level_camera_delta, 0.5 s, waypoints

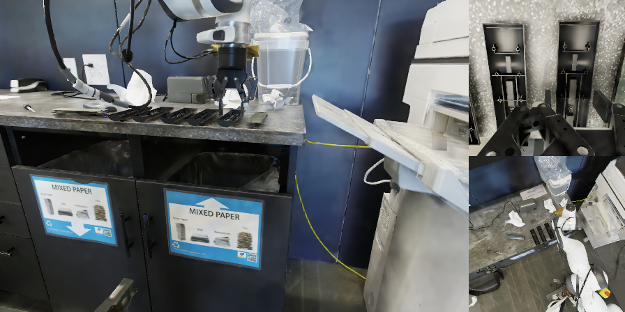R -7 126 722, -1 100 0, 98 1 -22, 57. Camera 149, 0 33 94, 100 -1 0

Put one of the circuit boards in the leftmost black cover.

R543466505500502499494
